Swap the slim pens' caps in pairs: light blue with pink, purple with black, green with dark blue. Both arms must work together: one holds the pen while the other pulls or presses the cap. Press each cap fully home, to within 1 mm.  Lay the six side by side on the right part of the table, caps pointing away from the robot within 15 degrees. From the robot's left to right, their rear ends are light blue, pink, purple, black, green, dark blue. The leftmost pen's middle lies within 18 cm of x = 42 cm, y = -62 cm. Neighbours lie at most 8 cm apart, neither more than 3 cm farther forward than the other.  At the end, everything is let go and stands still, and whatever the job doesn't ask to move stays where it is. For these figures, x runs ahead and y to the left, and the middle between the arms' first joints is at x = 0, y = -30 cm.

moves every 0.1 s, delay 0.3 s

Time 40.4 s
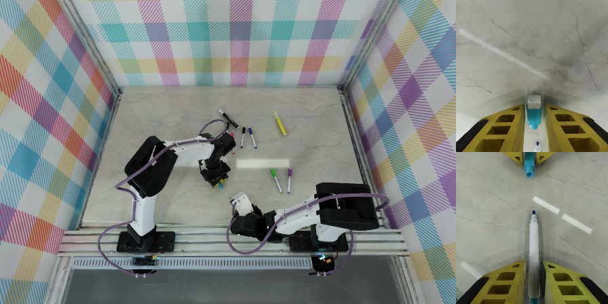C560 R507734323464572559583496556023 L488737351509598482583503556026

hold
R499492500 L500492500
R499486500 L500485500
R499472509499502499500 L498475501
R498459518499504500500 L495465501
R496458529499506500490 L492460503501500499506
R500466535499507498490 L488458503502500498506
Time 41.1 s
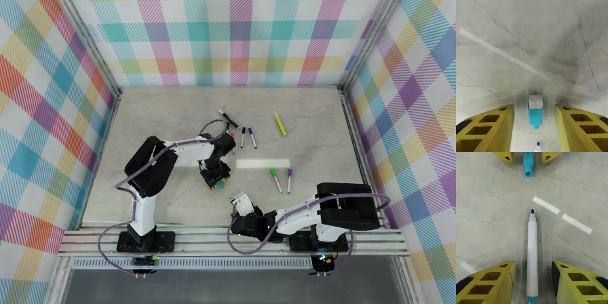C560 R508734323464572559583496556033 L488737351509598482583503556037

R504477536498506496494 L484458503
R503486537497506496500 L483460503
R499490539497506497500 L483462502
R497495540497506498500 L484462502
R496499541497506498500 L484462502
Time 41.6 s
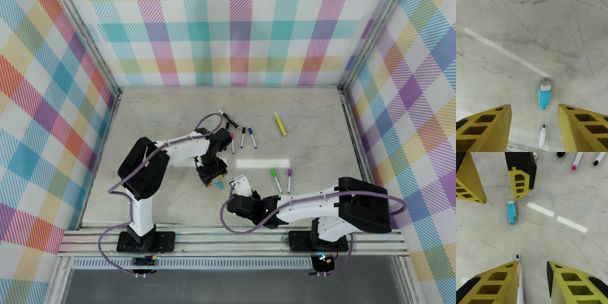C560 R507721336470570564589497545024 L484729351508598481582504557042

R495499542498507499500 L484461502
R492496544498507501500 L483461502
R490493531499504503500 L487467501
R490493532499504503500 L488469500
R490493535500505503500 L488470500
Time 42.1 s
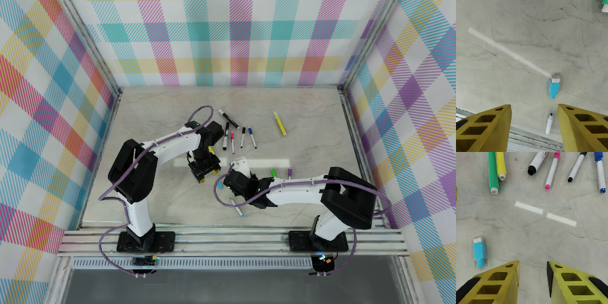C560 R508722353482572567594493533024 L478722352508598480582504557042

R490494546500507503500 L487469501
R492494534500505503500 L489471501503501499500
R492494534500505503500 L493475500503501499500
R491494537499506503500 L496479500503501499500
R492495545499508503500 L496481500503501499500
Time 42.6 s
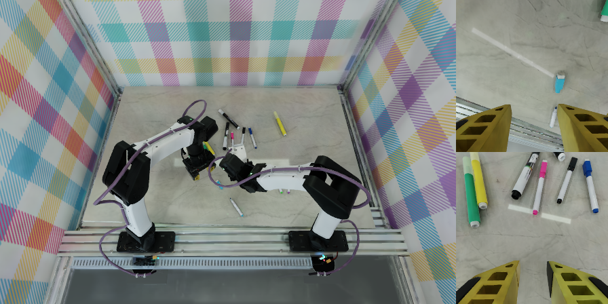C560 R507722367489572568597493523024 L474717352508598480582505557042

R496496534499506502500 L497481501503501499500
R499504525498504501500 L497481501503501499500
R499510520497503500500 L498484502503500499500
R498512522497504501500 L497490501
R498509521498504501500 L497497500
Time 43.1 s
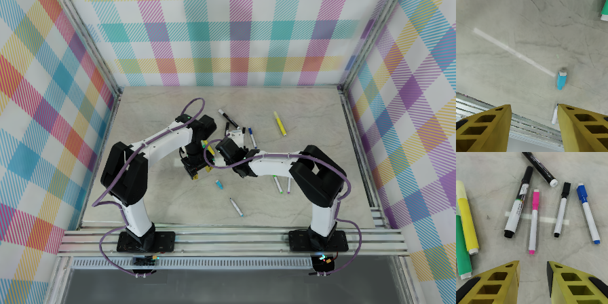C560 R505721381494571570599495513024 L473714352508597479583505556042

R497504518499503502500
R496502515499503503500
R497503513500502503500
R497504512500502503500
R497504511500502503500
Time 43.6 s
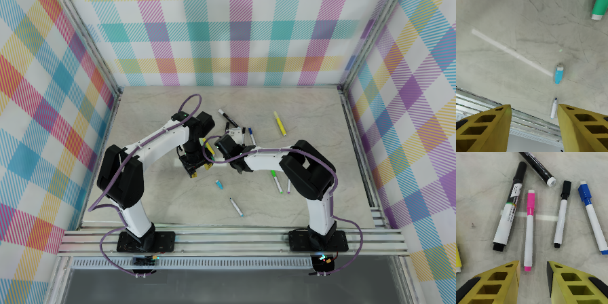C560 R505727387498572569599493510024 L473711352509598481583503556042

R496503512500502504500
R495501513501502505500
R494497513501502505500
R493495512501502505500
R493493511501502505500
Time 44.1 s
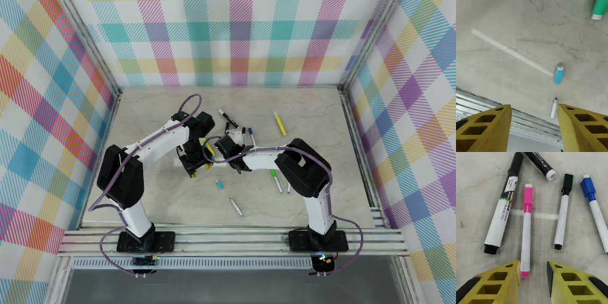C560 R506730388500573568599491509024 L473711352509598481583503556042

R494494509501502505500
R496495508501502504500
R496496508501502504500
R496496507501501504500
R498498505500501503500
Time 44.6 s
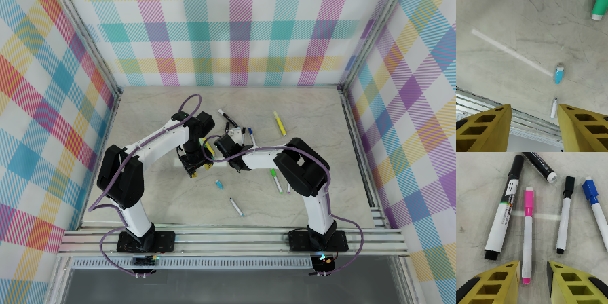C560 R505730389500573568599492508024 L473711352509598481583503556042

R498499502
R498500500
hold
hold
hold
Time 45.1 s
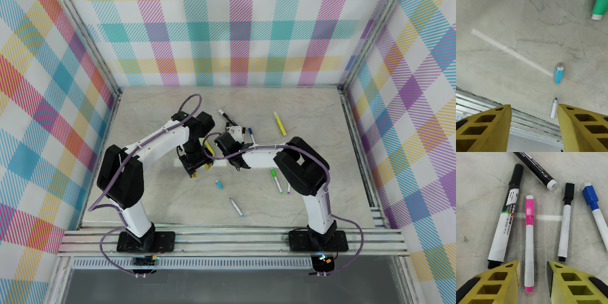C560 R505729391499572569600496506024 L473711352509598481583503556042

R500505500
R500508500
R500510501
R500510502
R500509502501501500500
R501509502
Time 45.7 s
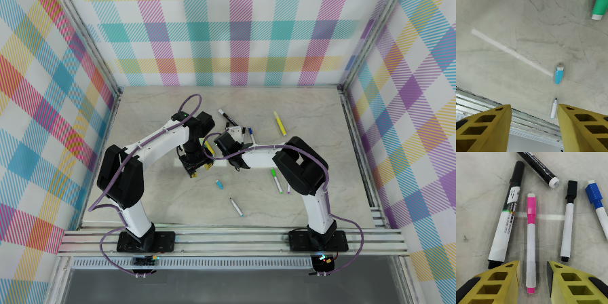C560 R504730391499573569600496506024 L473711352509598481583503556042

R501507502
R502504501
R502502501
R503501501
R503501500
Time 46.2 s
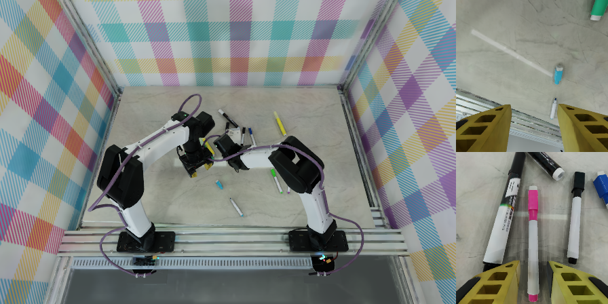C560 R504734392499573568600496506024 L473711352510598481583503556042

R503501500
R504501500
R504502500
R504502499
R504502499
R504502499
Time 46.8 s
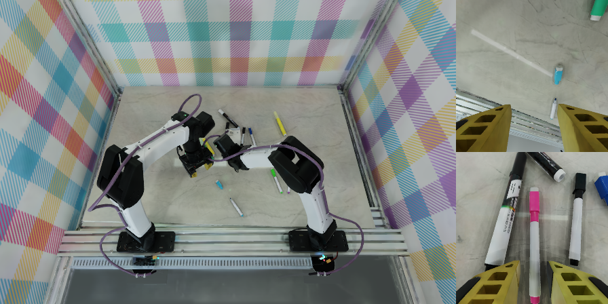C560 R503734392498572569600497506024 L473711352510598481583503556042

R504502498
R503502498
R503501499
hold
hold
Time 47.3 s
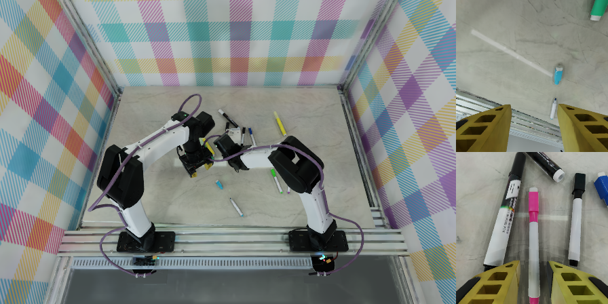C560 R504735392498572569600497506024 L473711352510598481583503556042

hold
hold
hold
R500500500500500500476
R500500500500500500476
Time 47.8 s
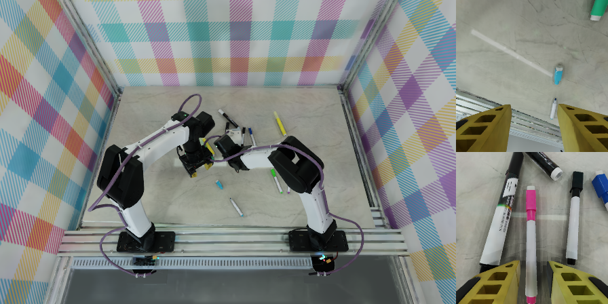C560 R504735392499572569600496505024 L473711352510598481583503556042

R500500500500500500492
R500500500500500500492
R500500500500500500492
R500493500
R500487500
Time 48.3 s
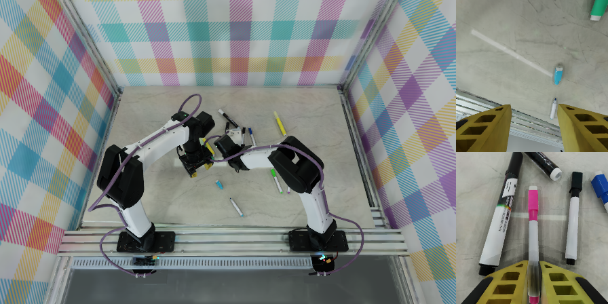C560 R504735392499572569600496505009 L473711352510598481583503556042

R499473497
R499460494500499500492
R499453482500496500492
R495447473501493502492
R495454470501492502492
R495471459499489500492
R497485453498487499492
R498490450498486498492
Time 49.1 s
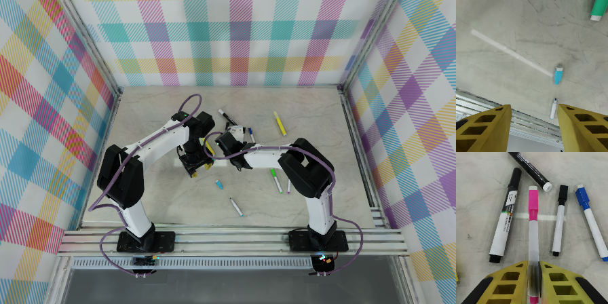C560 R506725389498572570600496507009 L473711352509598481583503556042

R495489450499485500492
R491487452500485501492
R490488453500485502492
R489488453501485503492
R490489454501485504492
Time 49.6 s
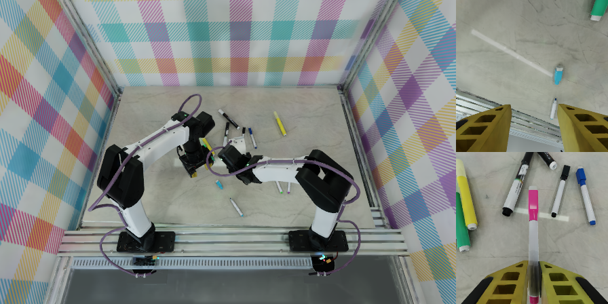C560 R507722371492573568598494518009 L473711352509598481583503556042

R490489454501485504492
R489488455501486505492 L505501497
R488488455501486505492 L510502495
R490489455501487505492 L513503493
R492491456501488505492 L524505488
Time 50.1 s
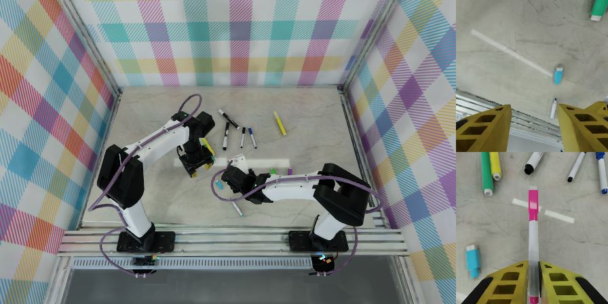C560 R507723353482574565594492534009 L473711352509598481583503556042

R494493455501489505492 L532507483
R496494461501491504492 L534507483
R496494469501493504492 L536507482
R498494476501495504492 L538507483501496499500
R499493483501497503492 L535505485501496498500
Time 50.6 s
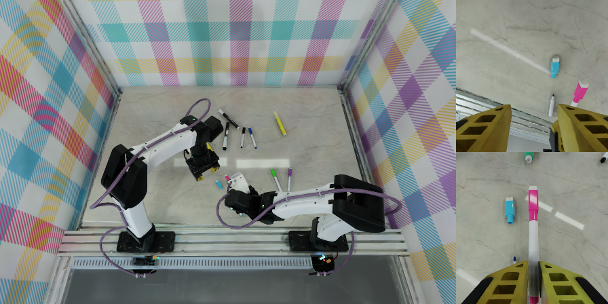C560 R506724334470574560586493551009 L480712348508598481584503554042

R498497489501498504492 L531502489501496498500
R497501495501500504492 L527500493501496497500
R498506497500500503492 L521507497501497497500
R495509497500499503492 L516514499501498497500
R494506497500499503492 L511520501501498497500
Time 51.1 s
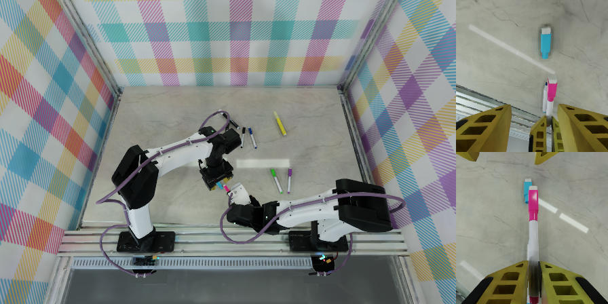C560 R506725327466574559583494556009 L490717341506598480584505554042

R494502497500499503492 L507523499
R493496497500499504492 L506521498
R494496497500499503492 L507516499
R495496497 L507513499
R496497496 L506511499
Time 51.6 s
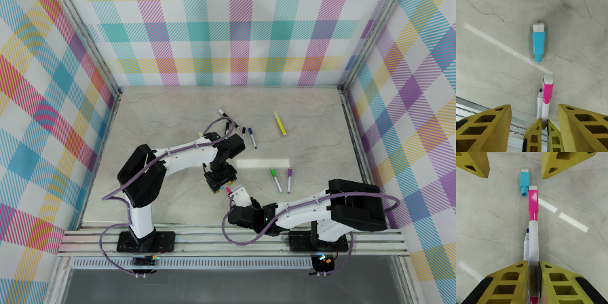C560 R506729327466573559583494555009 L493723341507598481583504555042

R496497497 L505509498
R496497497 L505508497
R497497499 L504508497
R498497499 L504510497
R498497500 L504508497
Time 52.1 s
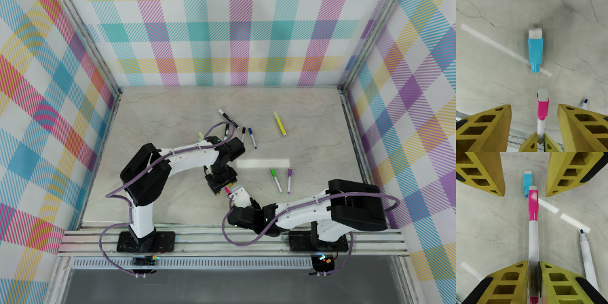C560 R506728326465573559583495556009 L494728342508598482583503555042

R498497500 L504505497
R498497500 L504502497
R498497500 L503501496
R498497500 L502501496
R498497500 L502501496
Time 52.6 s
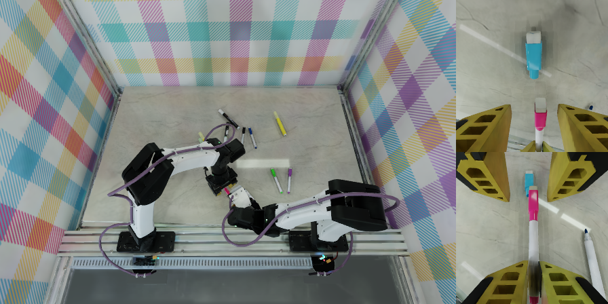C560 R505728326465573558583495556009 L494730342509598482583503556042

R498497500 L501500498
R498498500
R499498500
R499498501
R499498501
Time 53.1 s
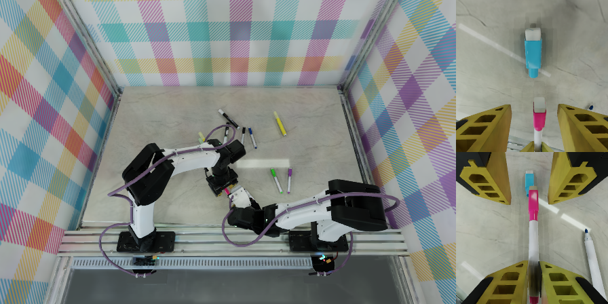C560 R505728326464573558583495556009 L494731341509598483583503556042

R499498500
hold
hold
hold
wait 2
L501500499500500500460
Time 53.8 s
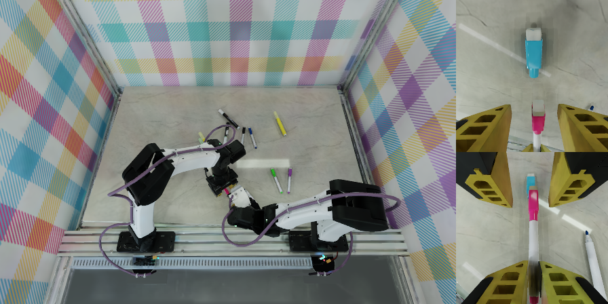C560 R505728326464573558583496556009 L494731341509598482583503556042

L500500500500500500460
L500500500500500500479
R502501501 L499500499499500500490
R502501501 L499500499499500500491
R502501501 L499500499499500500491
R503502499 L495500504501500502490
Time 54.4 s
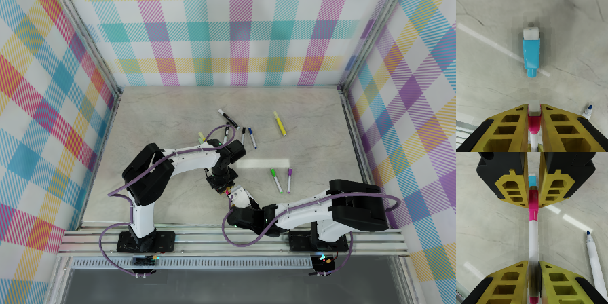C560 R505727326463573558583497556009 L495731342510598483583502556010

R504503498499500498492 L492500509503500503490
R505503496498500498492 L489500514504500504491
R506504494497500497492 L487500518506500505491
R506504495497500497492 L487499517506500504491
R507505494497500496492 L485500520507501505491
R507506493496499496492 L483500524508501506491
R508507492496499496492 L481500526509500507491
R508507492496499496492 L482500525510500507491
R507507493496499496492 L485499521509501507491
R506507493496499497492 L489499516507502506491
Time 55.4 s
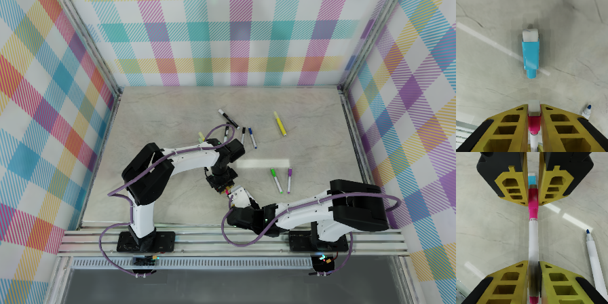C560 R505727325464573558583497556009 L494731343510598483583502556010

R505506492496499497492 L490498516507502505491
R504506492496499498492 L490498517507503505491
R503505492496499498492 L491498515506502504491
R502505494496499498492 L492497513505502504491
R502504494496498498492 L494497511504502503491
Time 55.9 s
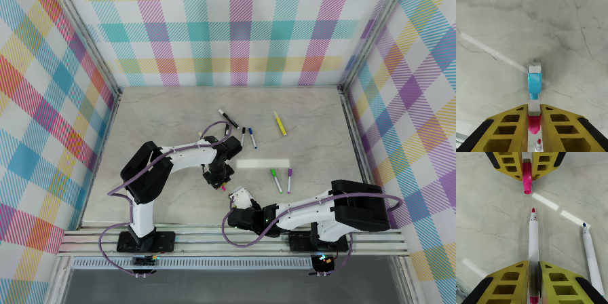C560 R507728325466575557583495555009 L490731347506599488582502558010

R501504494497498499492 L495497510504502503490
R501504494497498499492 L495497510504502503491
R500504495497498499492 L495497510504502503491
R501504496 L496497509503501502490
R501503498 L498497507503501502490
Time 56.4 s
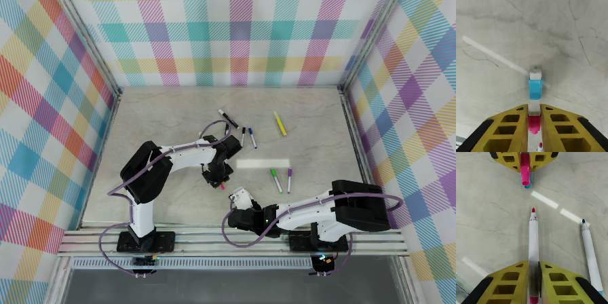C560 R507728324467576556583495555009 L489731349504599490582502557010

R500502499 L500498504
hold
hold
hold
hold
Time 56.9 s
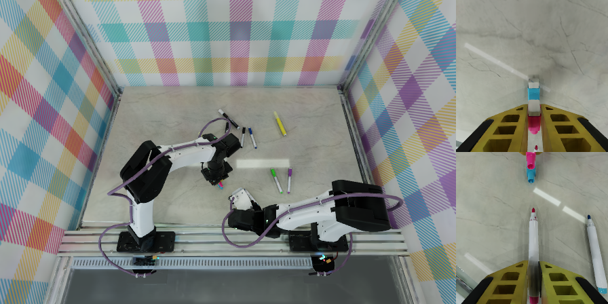C560 R507729323467577554582496557009 L488731351502600493583502556010

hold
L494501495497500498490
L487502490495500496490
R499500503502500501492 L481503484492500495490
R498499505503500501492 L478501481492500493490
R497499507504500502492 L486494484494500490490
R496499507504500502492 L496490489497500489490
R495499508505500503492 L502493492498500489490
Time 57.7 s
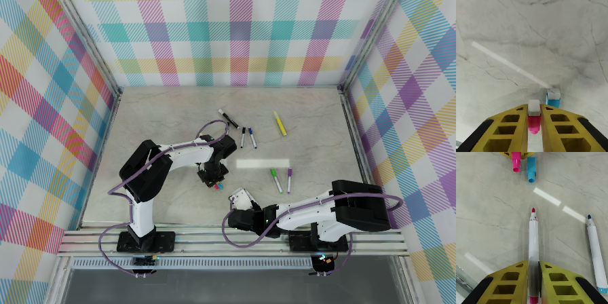C560 R507729323467578554582496557009 L482734349498599488582508556010

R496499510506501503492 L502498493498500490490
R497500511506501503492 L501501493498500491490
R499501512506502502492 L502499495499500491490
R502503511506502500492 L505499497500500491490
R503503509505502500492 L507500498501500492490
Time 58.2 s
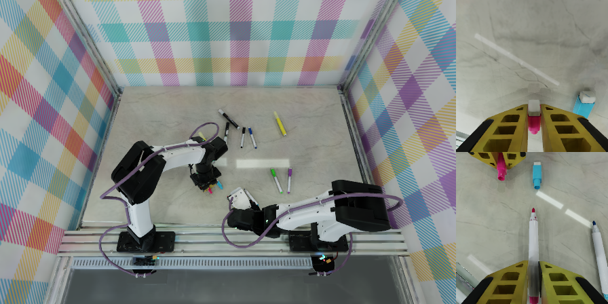C560 R505728323463576554582498558009 L477735345502598482582509556010

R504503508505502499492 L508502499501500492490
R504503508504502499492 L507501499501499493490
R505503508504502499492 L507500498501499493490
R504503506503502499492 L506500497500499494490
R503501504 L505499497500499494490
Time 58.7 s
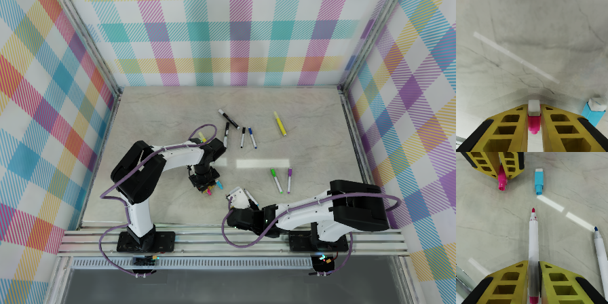C560 R504728324462574556582498558009 L477736345503598481583508555010

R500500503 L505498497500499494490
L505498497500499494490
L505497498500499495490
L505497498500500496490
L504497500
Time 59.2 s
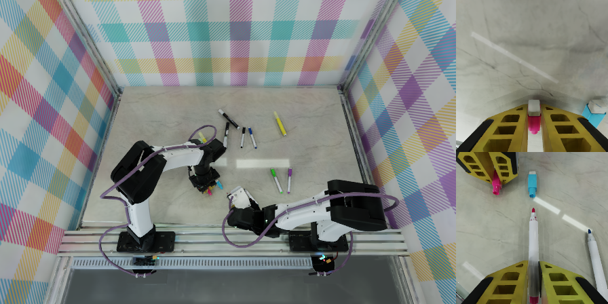C560 R505728326463572558582496556009 L477737345505598482583506556010

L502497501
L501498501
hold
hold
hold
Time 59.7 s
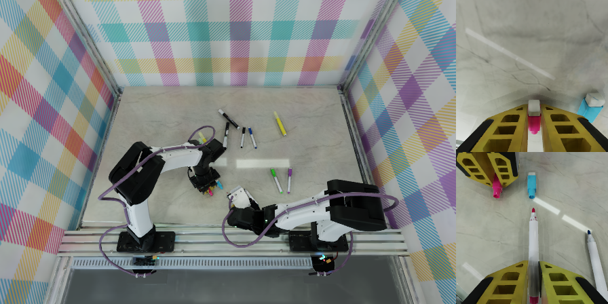C560 R505728326463572559583496556009 L478737344509598481583503556010

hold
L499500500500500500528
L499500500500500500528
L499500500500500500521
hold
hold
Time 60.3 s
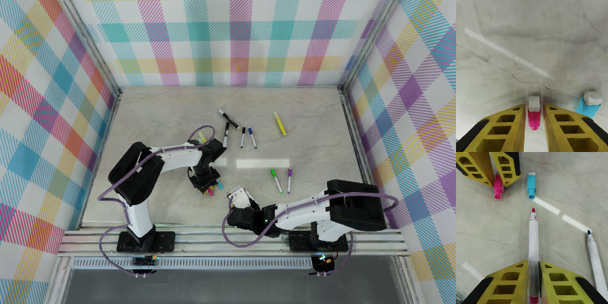C560 R505728326464572559583496556009 L478736344509598482583503556026

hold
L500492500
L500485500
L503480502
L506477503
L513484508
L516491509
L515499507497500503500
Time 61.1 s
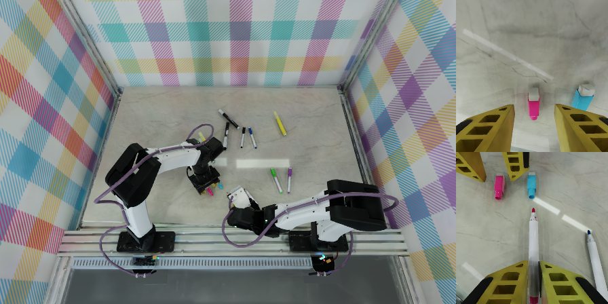C560 R505728326464572559583496556009 L479733345510598483583501556036

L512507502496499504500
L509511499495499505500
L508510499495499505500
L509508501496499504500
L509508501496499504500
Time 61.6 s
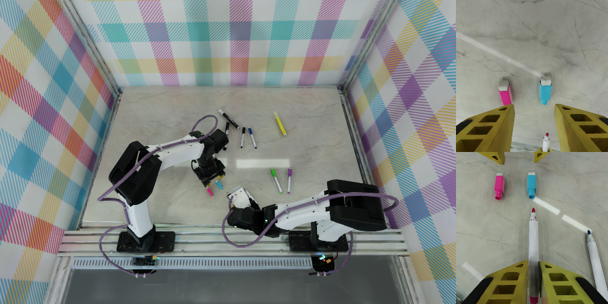C560 R505728326464572559583496556009 L484729350513598486583497555036

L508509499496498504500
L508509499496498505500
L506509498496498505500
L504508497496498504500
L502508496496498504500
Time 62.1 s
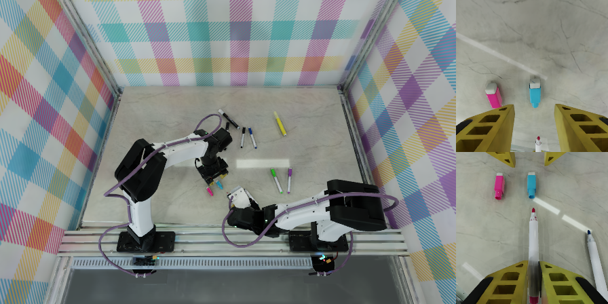C560 R505728326464572559583496556009 L487730352513598486584497555036

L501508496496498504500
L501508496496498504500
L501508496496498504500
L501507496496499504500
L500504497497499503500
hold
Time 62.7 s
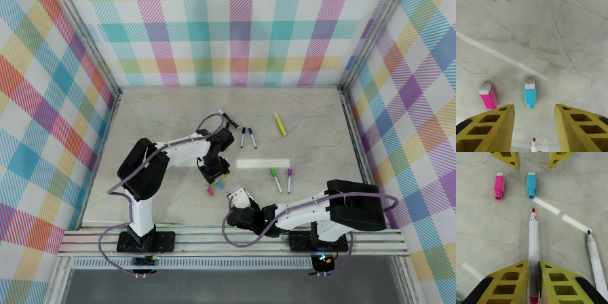C560 R505728326464572559583496556009 L488731352512598485583499555036

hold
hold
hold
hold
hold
